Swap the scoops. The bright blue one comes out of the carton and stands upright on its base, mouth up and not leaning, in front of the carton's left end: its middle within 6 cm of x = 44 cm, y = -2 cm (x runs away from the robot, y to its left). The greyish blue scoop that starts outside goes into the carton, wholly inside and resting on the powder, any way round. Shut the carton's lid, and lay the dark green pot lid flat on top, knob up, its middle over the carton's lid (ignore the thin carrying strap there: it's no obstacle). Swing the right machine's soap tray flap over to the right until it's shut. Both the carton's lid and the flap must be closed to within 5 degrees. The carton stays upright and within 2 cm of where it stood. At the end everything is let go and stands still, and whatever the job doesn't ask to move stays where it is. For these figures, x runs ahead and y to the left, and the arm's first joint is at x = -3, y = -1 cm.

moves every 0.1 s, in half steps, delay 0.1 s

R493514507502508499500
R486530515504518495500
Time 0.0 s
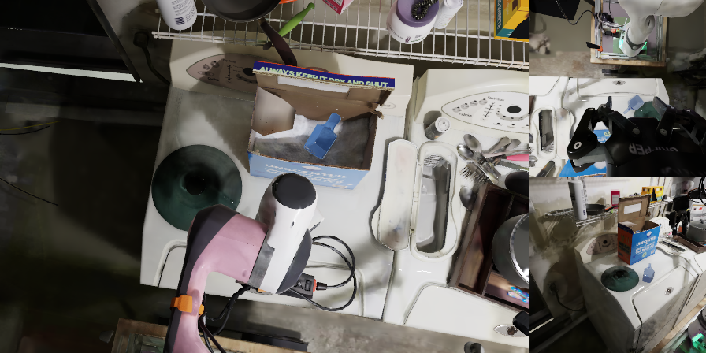C577 R501775263487595471402491515088e468708172

R477554526507532493500
R466574534510542490500
R458584537512548489500
R457588536512552486500
R457588533514554485500
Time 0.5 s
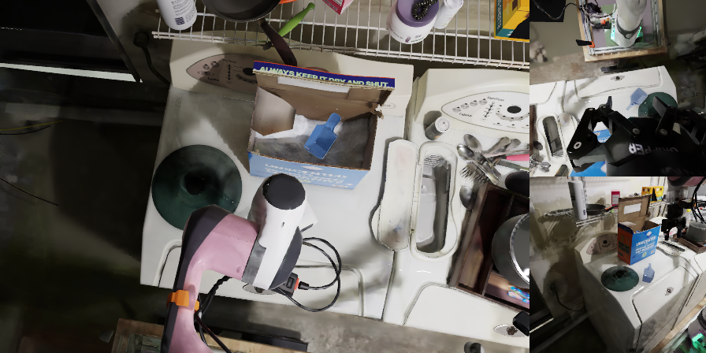C577 R498785270488596477406496533088e467708173

R458586530515554487500
R458584527515554487500
R460582526515554487500
R461580528515556487500
R463576527515554487500
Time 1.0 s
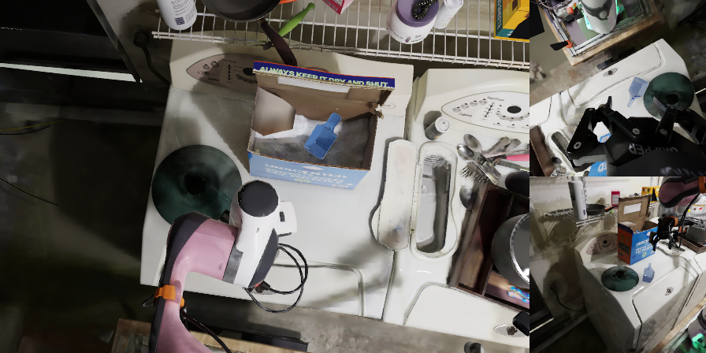C577 R490802279492599488422501563088e464708173

R473556517513540491500
R478550513511536492500
R482542513511532495500
R484540512511530495500
R484536512508526494500
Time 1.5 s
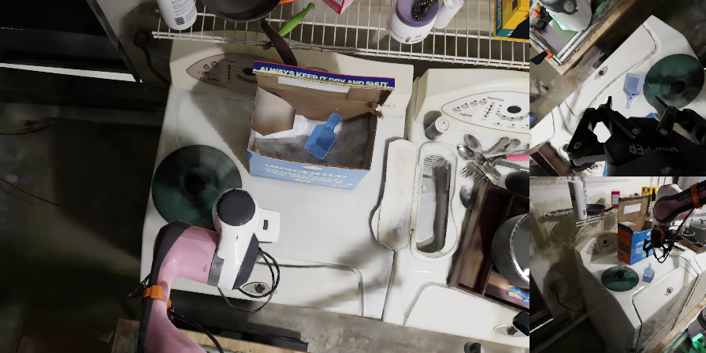C577 R486811283496600494436502577088e462708174

R489528508505520497500
R490524507506518498500
R493522507504516499500
R493522507504516499500
R493524507504516499500
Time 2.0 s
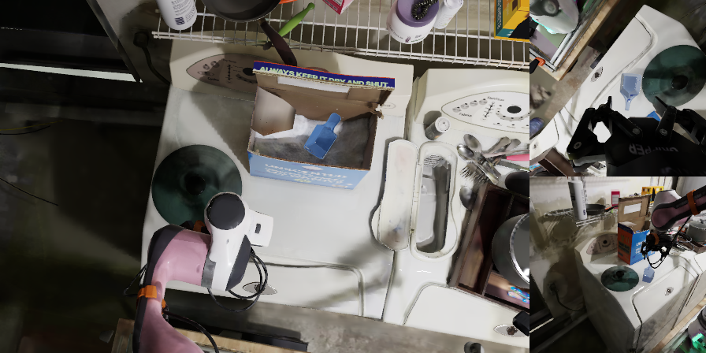C577 R484816285498600497444501583088e461707175

R491524509504516499500
R492522506504514499500
R495516503504510499500
R496510501503508500500
R499506498503506500500
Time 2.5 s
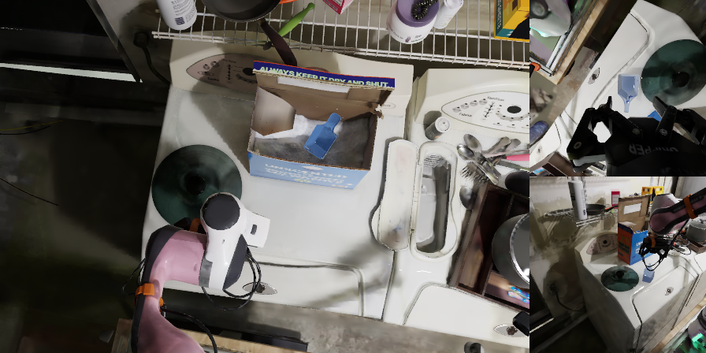C577 R483818286499600499449501586088e460707177

R499506498503506500500
R499506498503506500500
R499506498503506500500
R499504498
hold
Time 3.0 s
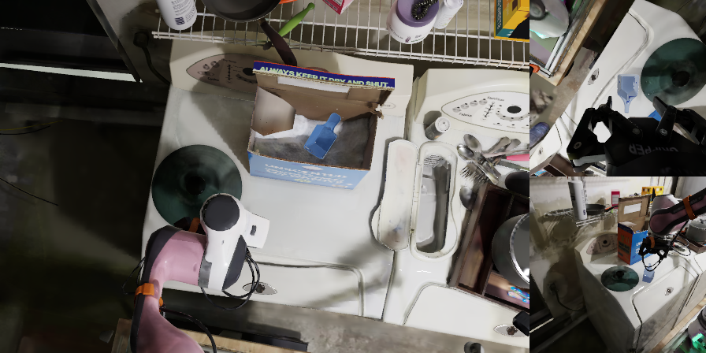C577 R483819286499600499450500587088e460707177

hold
hold
hold
hold
hold
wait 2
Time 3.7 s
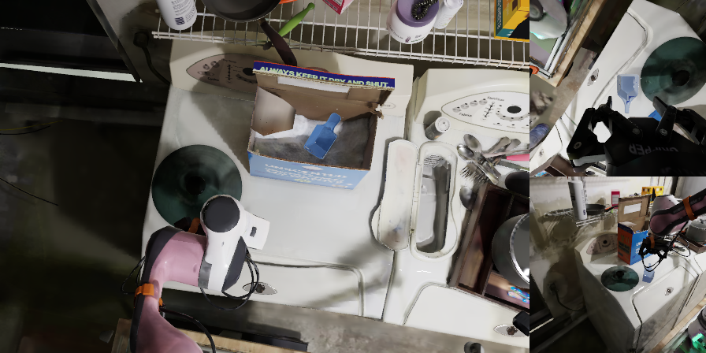C577 R483819286499600500451500587088e460707176

hold
hold
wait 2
R500528500
R502554499498498501500
R502582499
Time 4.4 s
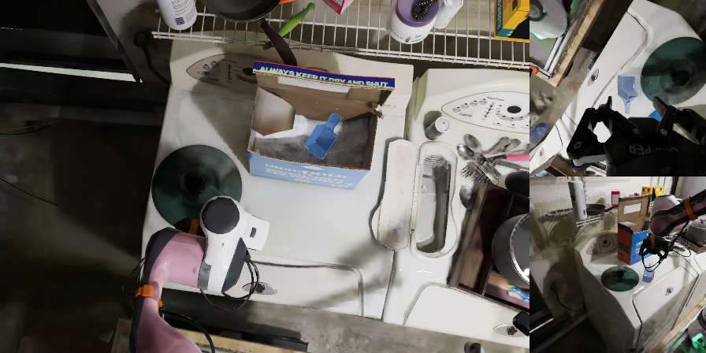C577 R483821286500600501451499587088e460707177

R501600502
R501584504
R500572507
R501560509
R501554509
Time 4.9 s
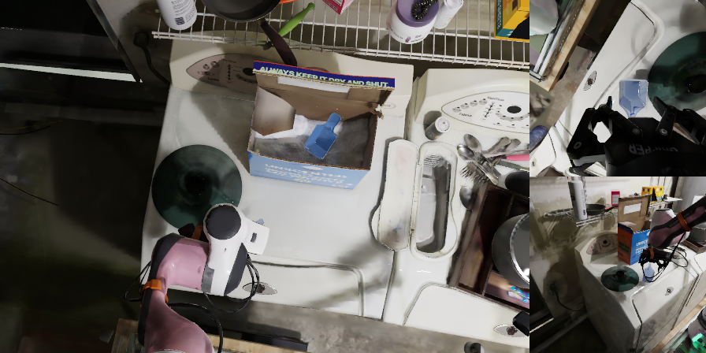C577 R483834285499600500451500587088e462706184

R501554509
R502542506
R502528506
R502516506
R503508508
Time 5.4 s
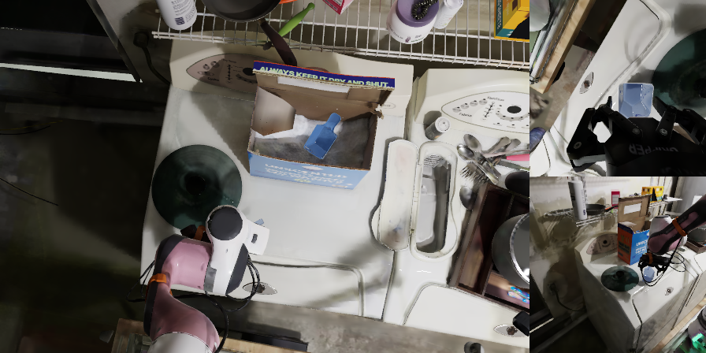C577 R482840285499600500451500587088e464705189

R503506508
R503506508
R502506506499498498460
R502506506499498498460
R502504506499498498460
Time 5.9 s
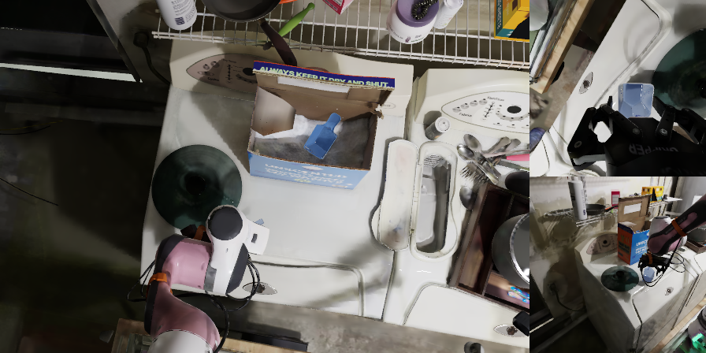C577 R482841285499600500451499587076e464705190

R503500505499498498460
R505498504499498498460
R504500499499498498460
R503500498500498500460
R500500497500500500460
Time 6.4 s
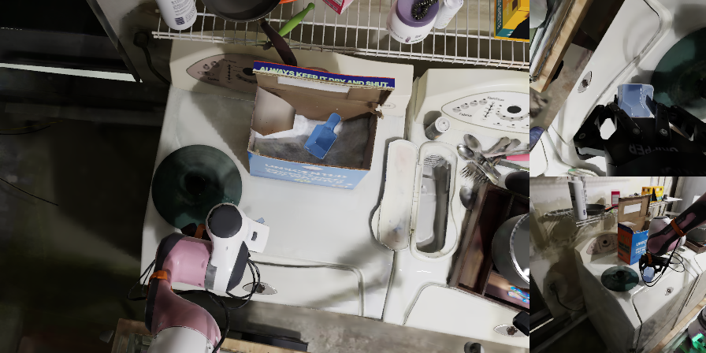C577 R483841286499600500450500587064e464705191

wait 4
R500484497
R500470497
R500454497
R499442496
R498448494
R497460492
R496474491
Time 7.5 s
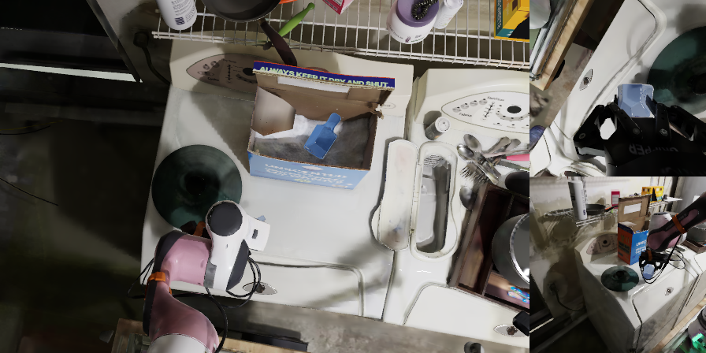C577 R483836287500600501451499587056e463706188

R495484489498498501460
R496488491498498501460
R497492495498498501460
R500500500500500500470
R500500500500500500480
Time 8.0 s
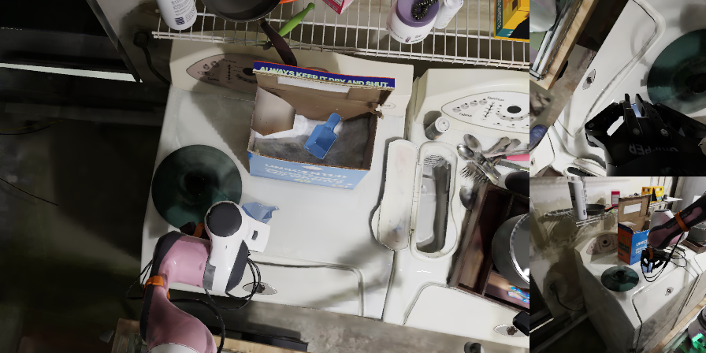C577 R483834286500600500451500587010e462706185

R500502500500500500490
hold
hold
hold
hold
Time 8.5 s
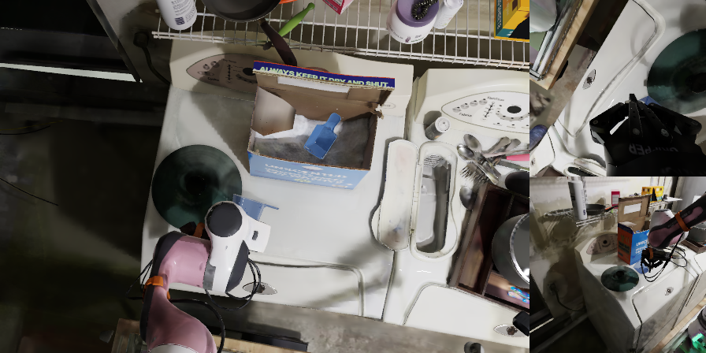C577 R483834286500600500451500587000e462706185

hold
hold
hold
hold
hold
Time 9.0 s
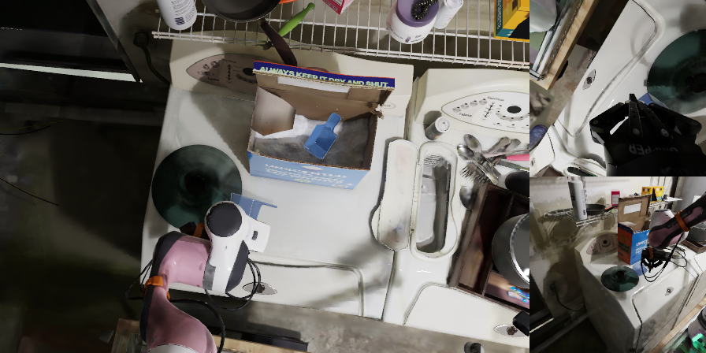C577 R483834286500600500451500587000e462706185

R501486502500510497540
R501472504504520495540
R504456509504534492540
R505442514506542488540
R510442520507548485540
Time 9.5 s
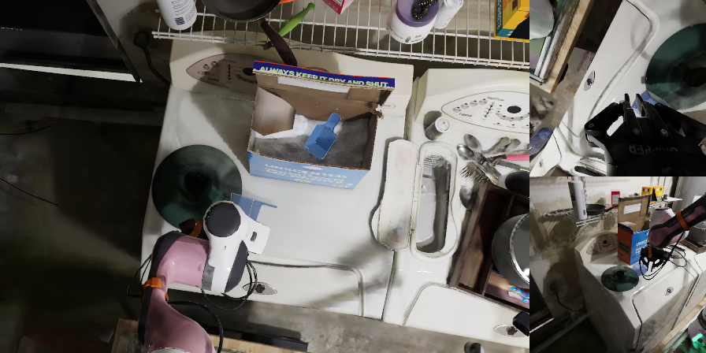C577 R483830287501600501461499592030e461706183

R515446524506552484540
R523458528506552484540
R526470533506554484539
R528480539504554485530
R529488543505552487521
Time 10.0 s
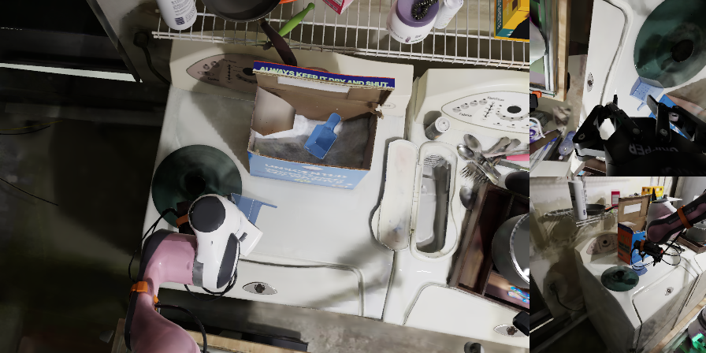C577 R486822291510599504487497599072e457707181

R521496537503538490511
R517504537501534492500
R516506536501532494500
R514508537501530494500
R513506535502526496500
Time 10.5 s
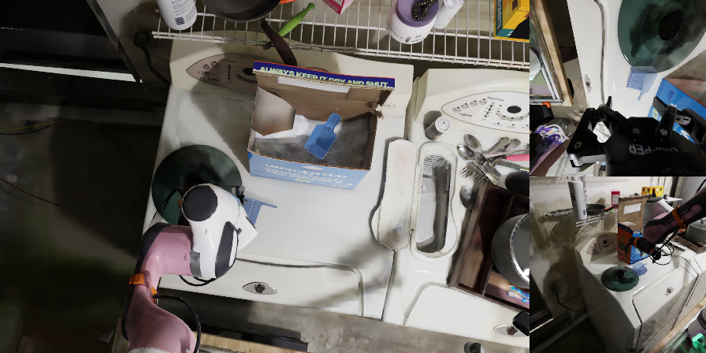C577 R490821296518598504511494599088e456706185

R512506533502524496500
R510506532502524496500
R509506533502522496500
R506508530500520497500
R505508524499514498500
